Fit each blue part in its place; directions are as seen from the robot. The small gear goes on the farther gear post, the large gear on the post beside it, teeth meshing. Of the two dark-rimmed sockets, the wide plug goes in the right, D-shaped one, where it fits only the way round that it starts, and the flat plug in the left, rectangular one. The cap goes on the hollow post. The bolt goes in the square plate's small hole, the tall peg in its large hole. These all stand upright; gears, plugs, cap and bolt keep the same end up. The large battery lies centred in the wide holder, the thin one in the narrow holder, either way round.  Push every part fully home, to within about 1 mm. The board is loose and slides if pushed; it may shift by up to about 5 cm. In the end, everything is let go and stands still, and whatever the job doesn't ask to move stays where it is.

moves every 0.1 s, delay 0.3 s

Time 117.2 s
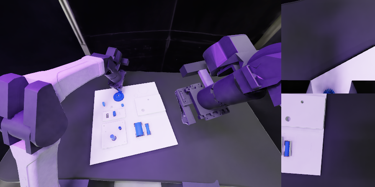C555 R544579286492596528596500529074 L467618345512591538596499472029

L502477502
L502470502
L502467501
L496469492502496500500
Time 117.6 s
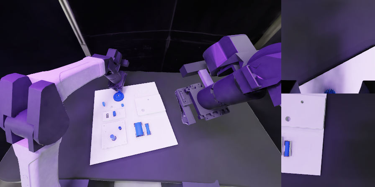C555 R544579286492596528596500529074 L466618345512592537596499472028

L491471485502491500500
L482475472502487500507
L476472465504484500507
L478469472507485500505
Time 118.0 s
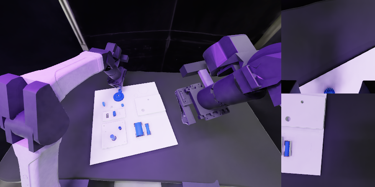C555 R544579286492596528596500529074 L466614345511592537597498475028

L479469479510485499500
L480474482512485499500
L479479479510486499500
L480480480510486500500
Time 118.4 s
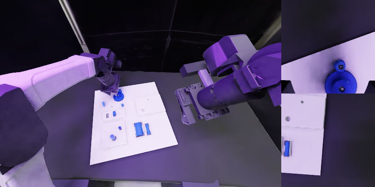C555 R544579286492596528596500529074 L459612332504594535599500489035

L484479487511487500500
L487480490511489499500
L490481493510491499500
L491482495509492499500
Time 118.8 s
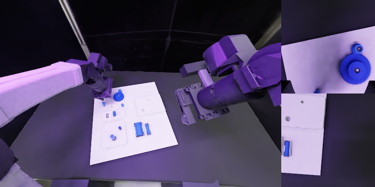C555 R544579286492596528596500529074 L451612323498593536600501502035

L493482497509493500500
L494483497508493500500
L494483497508493500500
L494483497508493500500
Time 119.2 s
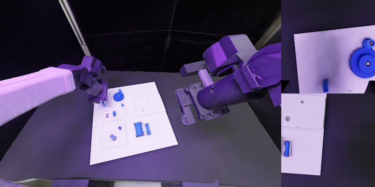C555 R544579286492596528596500529074 L448612319495592538599501511035

L493483496508494500500
L495483497508495500500
L497483500508496500500
L498483502508497499500
